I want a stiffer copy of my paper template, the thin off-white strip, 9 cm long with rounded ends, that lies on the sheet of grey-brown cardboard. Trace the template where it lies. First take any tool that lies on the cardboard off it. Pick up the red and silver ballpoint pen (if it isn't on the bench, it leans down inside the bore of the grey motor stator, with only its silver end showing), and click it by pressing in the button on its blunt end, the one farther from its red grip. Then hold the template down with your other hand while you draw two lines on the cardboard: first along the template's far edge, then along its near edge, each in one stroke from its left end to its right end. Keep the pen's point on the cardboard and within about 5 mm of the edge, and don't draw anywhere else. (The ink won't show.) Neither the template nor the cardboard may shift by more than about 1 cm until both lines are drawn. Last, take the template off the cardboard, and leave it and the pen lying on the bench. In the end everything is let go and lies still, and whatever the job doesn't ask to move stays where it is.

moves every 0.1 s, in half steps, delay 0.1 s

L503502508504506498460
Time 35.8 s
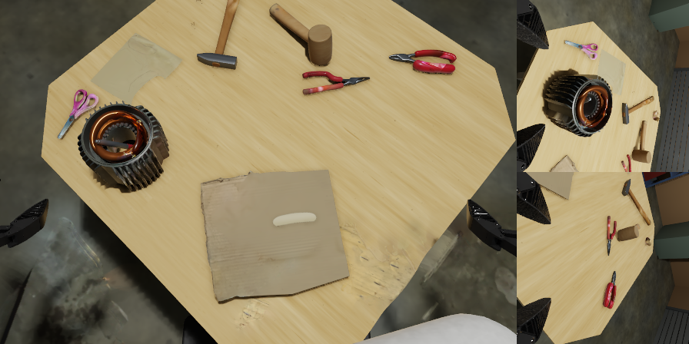C570 R596666300478557579597500526093e584658183 L402669303531560573592499462092e428657194

L505502514508512495460
L506508528513524489460
L507510538517532485476e468490528
L507518550519536483490e455484541
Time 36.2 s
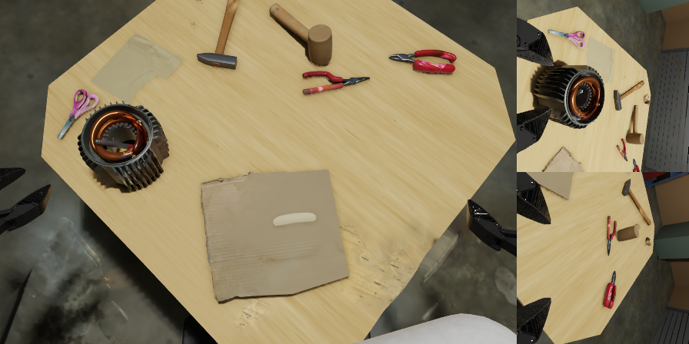C570 R596666300478557579597500526093e584658183 L405669308548550572584498446048e425656199

L514524557523542482500
L526534558519536485500
L530538556513528487500
L533534546507518491500e479486550
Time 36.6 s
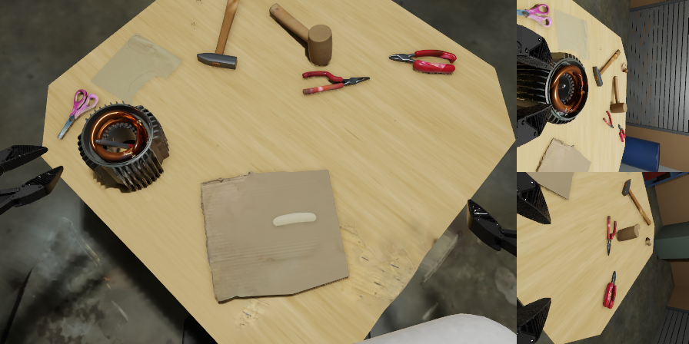C570 R596666300478557579597500526093e584658183 L410674320571534562566500425045e419654210

L529530536504508496500e486490529
L523526520
L519518515
L509508507
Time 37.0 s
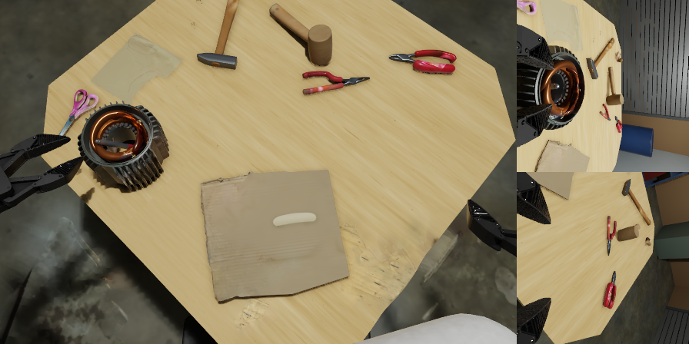C570 R596666300478557579597500526093e584658183 L415679325573532560563500422045e417652215

L504504502
hold
hold
L504502502500500500482
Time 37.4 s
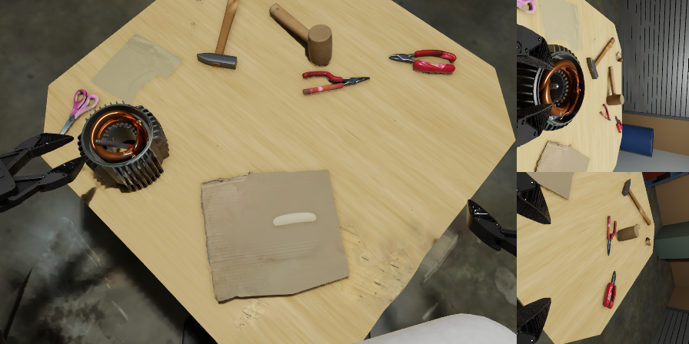C570 R596666300478557579597500526093e584658183 L415679325574532560563500422045e418653216

L506504506500500500482
L508504505500500500487
L506504506500500500495
L506504506
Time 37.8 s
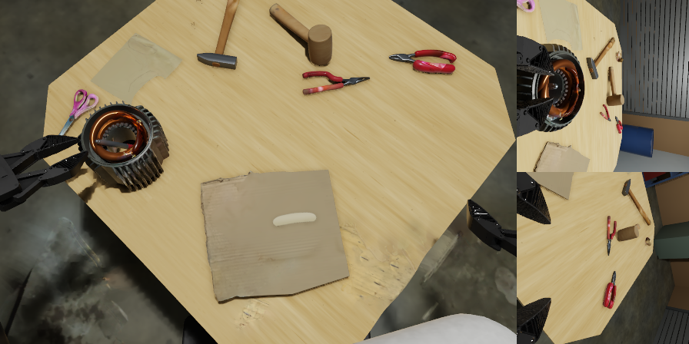C570 R596666300478557579597500526093e584658183 L417680326573532560563500422028e418653216

L508504505e492496497
L508504505e492496497
L506506500
L506504502
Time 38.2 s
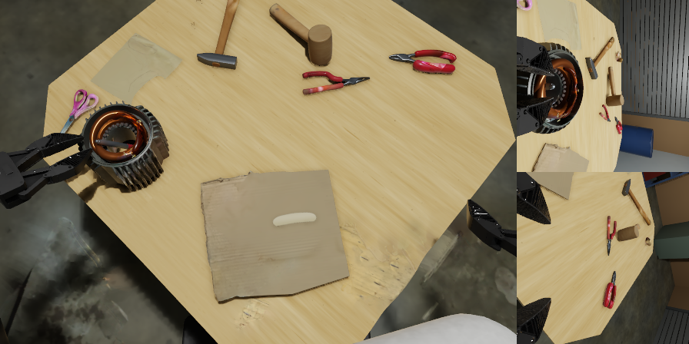C570 R596666300478557579597500526093e584658183 L418681327574532560563500423028e417652216

L506504504
L508506505
L506504506
L506504506
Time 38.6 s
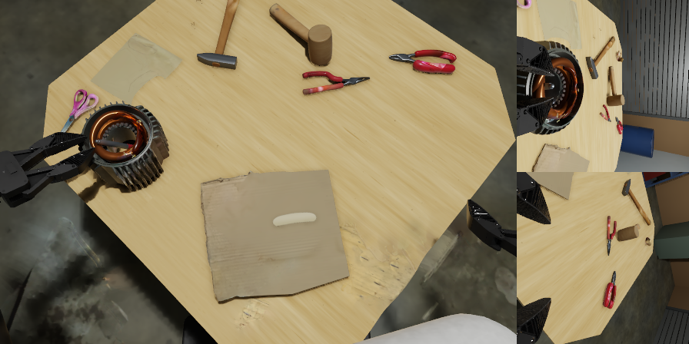C570 R596666300478557579597500526093e584658183 L419682328574532560563500422028e418653217

L506504506
L508504505
L508504505
L508504505
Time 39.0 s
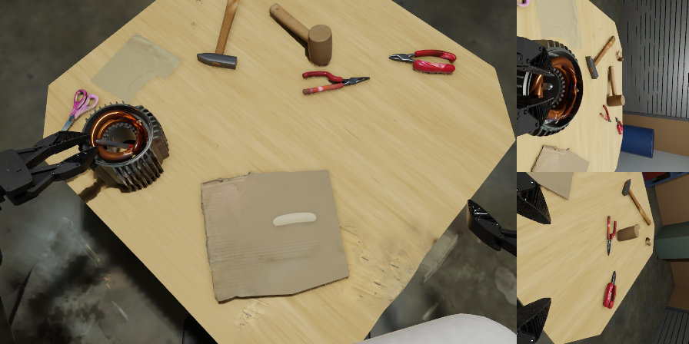C570 R596666300478557579597500526093e584658183 L421682330573532560563500423028e418653217

L508504505
L506504506
L506504506
L506504506
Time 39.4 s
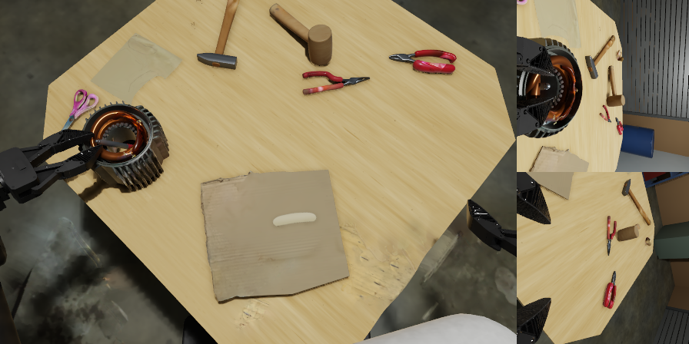C570 R596666300478557579597500526093e584658183 L422683331573532560563500423028e419653218

L508504503
L508504503
L508504505
L506506506
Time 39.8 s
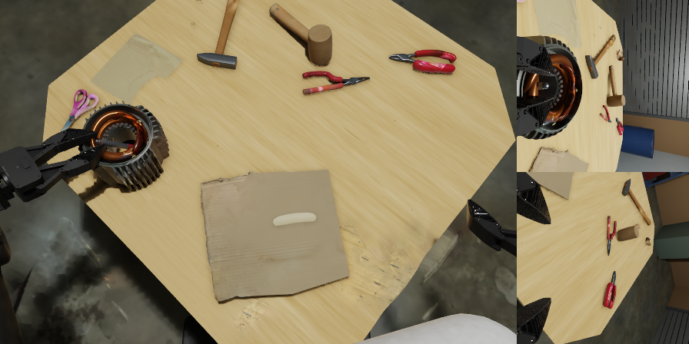C570 R596666300478557579597500526093e584658183 L423684332573532560563500423028e420653219

L504508504
L504506502
L504506502
L504508502
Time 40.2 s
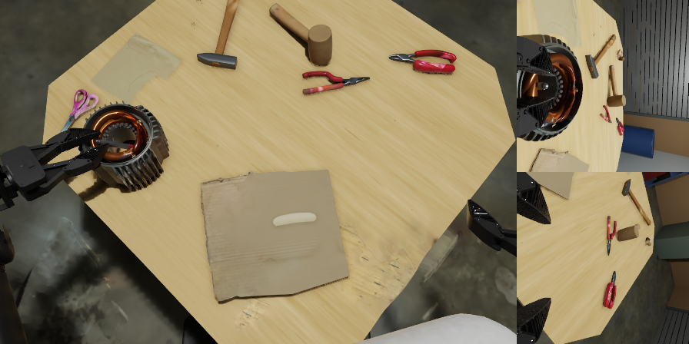C570 R596666300478557579597500526093e584658183 L424685332574532560563500422028e420653219

L504510502
L500500500
L500500500500500500500
hold
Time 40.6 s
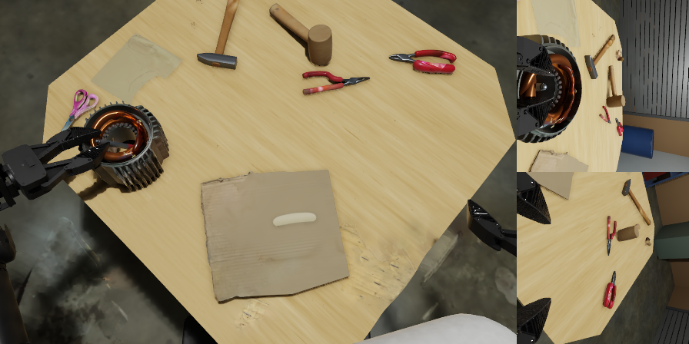C570 R596666300478557579597500526093e584658183 L424685333574531560563501422028e420653220

hold
L500500500500500500472
L500500500500500500472
L500500500500500500482
